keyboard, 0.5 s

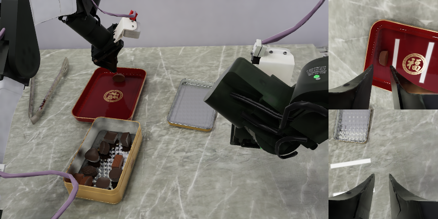R 151 378 352, 13 58 81, 99 -1 -15, 27. L -153 446 686, 55 81 22, 11 19 -98, 34. Camera 516, -1 68 73, 100 2 0

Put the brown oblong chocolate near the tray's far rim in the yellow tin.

R> x1 L> f28 w1 k2 x1
